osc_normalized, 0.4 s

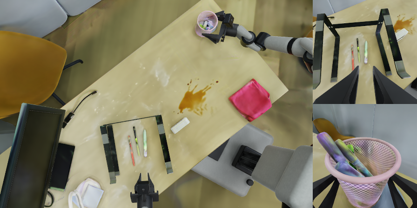R 511 -420 78, 95 24 -18, 24 -97 0, 84. L 438 275 177, 41 -65 -64, -85 -53 -1, 26. Camera 502 70 1200, 3 -6 -100, -88 -48 0

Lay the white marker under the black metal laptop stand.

[0.005, -0.170, -0.102, 0.003, -0.007, -0.068, -0.71, 0.000, 0.000, 0.000, 0.000, 0.000, 0.000, 0.41]
